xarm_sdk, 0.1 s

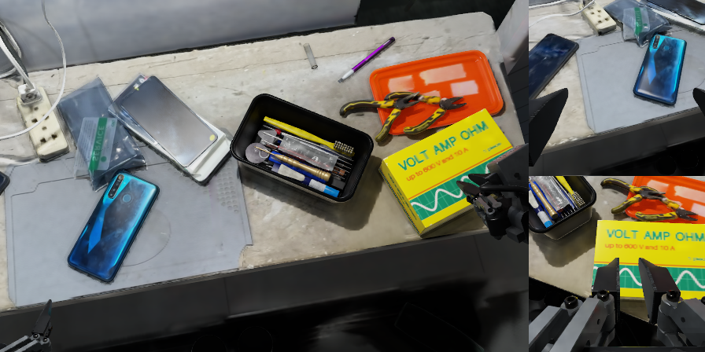R 350 -251 152, 62 22 -76, 35 -94 1, 18. L 298 340 148, 79 -20 -58, -25 -97 -1, 98. Camera 117 55 956, 33 -6 -94, -17 -99 0
right.set_servo_cartesian([350.2, -251.1, 151.7, 179.1, -40.9, 21.2])
right.set_gripper_position(152)
left.set_servo_cartesian([298.2, 339.7, 148.0, -178.9, -54.5, -15.4])
left.set_gripper_position(850)

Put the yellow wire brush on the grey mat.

right.set_servo_cartesian([373.5, -221.0, 148.3, 177.4, -36.1, 25.4])
right.set_gripper_position(139)
